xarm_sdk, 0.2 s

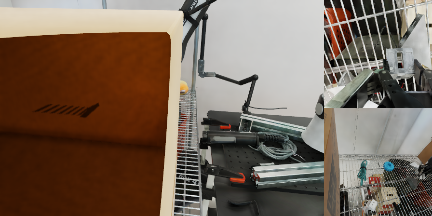R 607 -103 92, 0 -9 -100, 15 98 -9, 40. Camera 402 604 482, 16 -88 -45, -98 -17 0
arm.set_servo_cartesian([606.8, -102.6, 92.5, -174.8, 1.1, 171.6])
arm.set_gripper_position(377)

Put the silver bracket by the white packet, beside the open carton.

arm.set_servo_cartesian([612.5, -141.2, 101.3, -175.4, 1.2, 170.7])
arm.set_gripper_position(0)
